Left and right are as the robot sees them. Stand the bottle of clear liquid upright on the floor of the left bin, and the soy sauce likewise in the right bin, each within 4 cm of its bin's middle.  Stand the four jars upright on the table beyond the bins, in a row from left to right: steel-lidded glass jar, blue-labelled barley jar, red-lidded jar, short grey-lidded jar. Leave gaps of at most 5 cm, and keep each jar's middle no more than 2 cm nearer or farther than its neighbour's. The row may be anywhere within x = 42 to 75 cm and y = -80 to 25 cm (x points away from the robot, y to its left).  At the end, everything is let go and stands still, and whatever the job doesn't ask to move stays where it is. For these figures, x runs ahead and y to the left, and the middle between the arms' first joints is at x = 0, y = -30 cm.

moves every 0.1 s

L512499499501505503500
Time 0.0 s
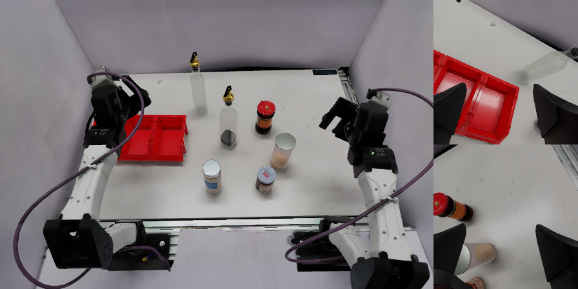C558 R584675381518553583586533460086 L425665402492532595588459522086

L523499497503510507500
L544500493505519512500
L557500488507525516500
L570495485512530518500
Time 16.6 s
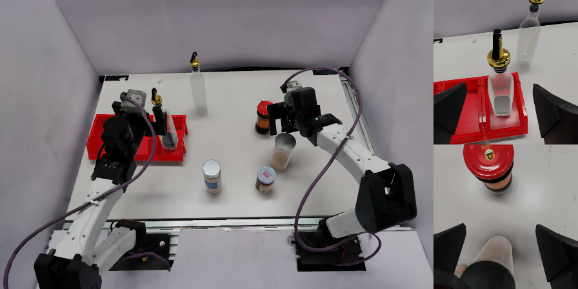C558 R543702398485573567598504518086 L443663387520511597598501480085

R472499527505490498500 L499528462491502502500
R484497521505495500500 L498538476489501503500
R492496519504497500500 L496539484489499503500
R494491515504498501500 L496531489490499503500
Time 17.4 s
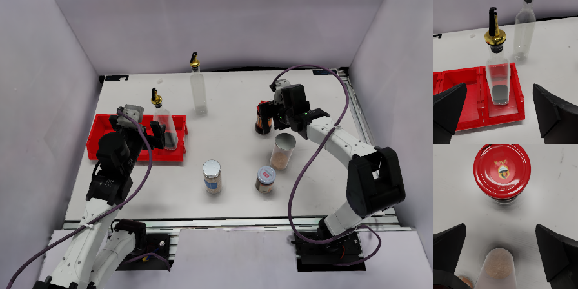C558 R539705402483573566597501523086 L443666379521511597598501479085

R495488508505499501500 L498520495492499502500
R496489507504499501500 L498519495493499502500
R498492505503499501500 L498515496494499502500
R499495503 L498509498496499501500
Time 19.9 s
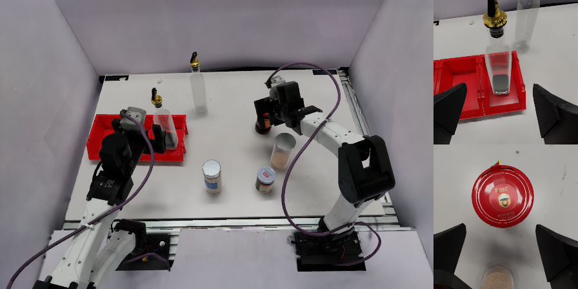C558 R536711411482572567597501525086 L443672377520519596598501480085

R496518530
R498509522503501501500
R499504518503501501500
R497500511503500501500
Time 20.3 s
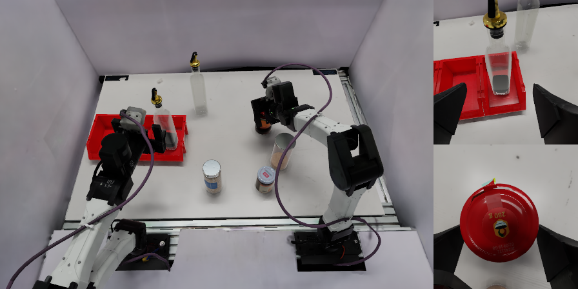C558 R534716416482572567597502524086 L443672378520519596598501480085

R496498507
R497498504
R497498503
R499498503502500501492
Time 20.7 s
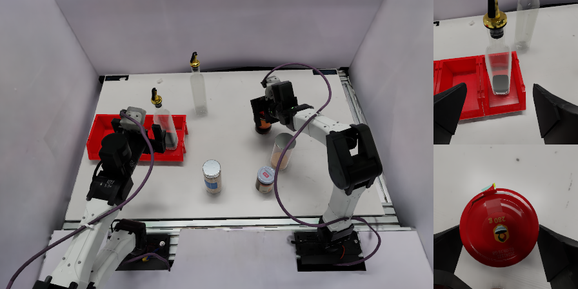C558 R534716417482572567597502524085 L443672378520519596598501480085

R499498504502500501492
R500498503502500500494
R499498503
R499499502
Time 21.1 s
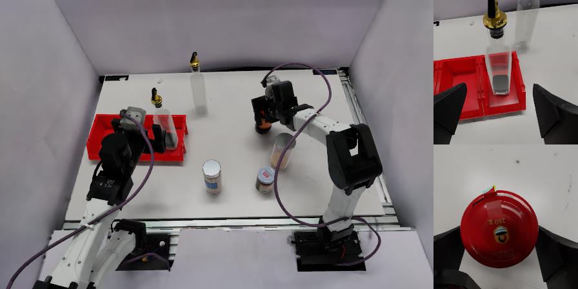C558 R534715417481571568597502525079 L443672378520519596598501480085

hold
R501500501500501500460
R501501500500501500460
R501502500499501500460
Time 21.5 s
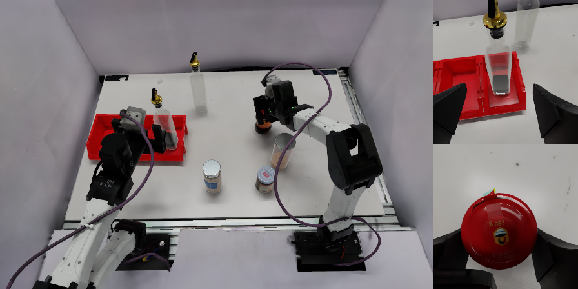C558 R533715418481570569597502525066 L443672378520519596598501480085

R501502500499500500460
R501502500499500500460
R500502499499500500460
R500503498
R501505496497500499490
R502497494496500499490
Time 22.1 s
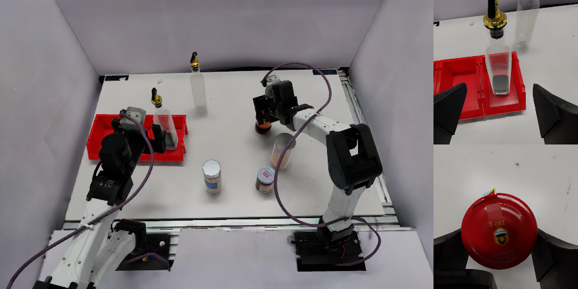C558 R533715418481570569597502525066 L442672377520519596598501480085

R503489491495500498490
R503476492496500498490
R502463494
R500456501502500501490
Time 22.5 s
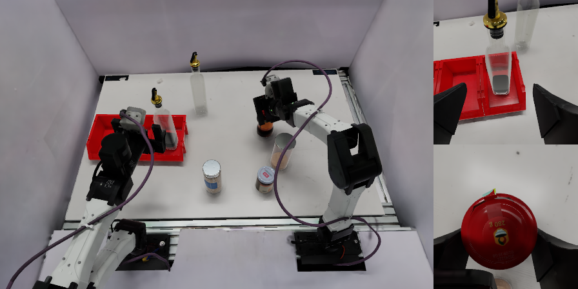C558 R535714415484577562597501524066 L442672377520519596598501480085

R498449509508500503490
R496452513511500504490
R495456513512500504490
R495459512512500504490
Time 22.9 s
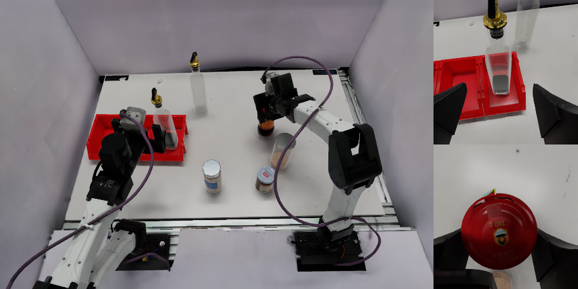C558 R535712415484578560597501524066 L442672377520519596598501480085

R496460512512500504490
R496460512512500504490
R496460513512500504490
R496461512512500504490
